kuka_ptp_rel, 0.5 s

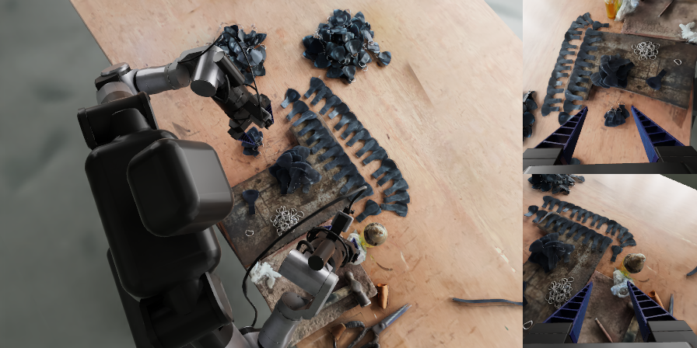R joints -16 -32 8 -134 -34 90 -93, 398 -164 161, 57 31 -76, 59 -80 13, 66. L joints 0 41 7 -134 63 86 126, 315 196 141, 35 -48 -80, -89 -44 -12, 83. Camera 123 -257 1444, 10 25 -96, 92 -38 0

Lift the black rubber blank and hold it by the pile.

R: PTP_REL {A1 -1.39, A2 -5.92, A3 16.50, A4 -8.01, A5 -3.85, A6 13.28, A7 6.68}
R: GRIP(43.8)
L: PTP_REL {A1 -9.91, A2 0.22, A3 -20.47, A4 2.04, A5 -4.23, A6 6.69, A7 7.71}
L: GRIP(70.6)
